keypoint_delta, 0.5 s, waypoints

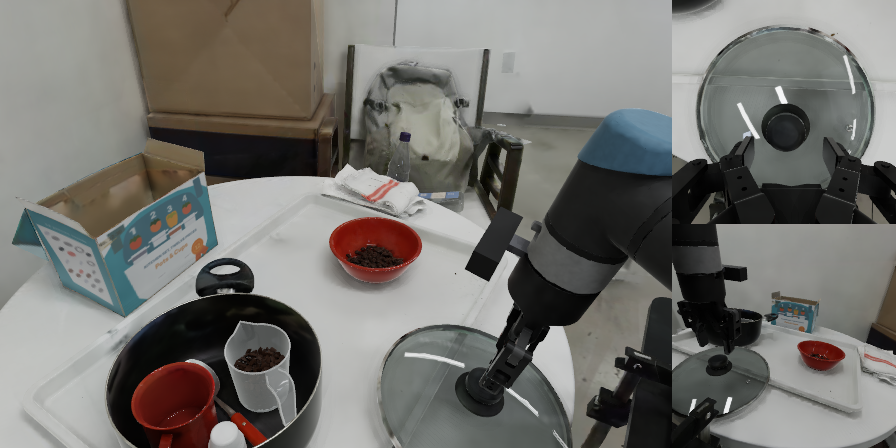R 188 430 373, -17 98 11, 52 -1 85, 62. Camera 544, 0 55 84, 100 0 0

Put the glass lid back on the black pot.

R493542503498500495502500503
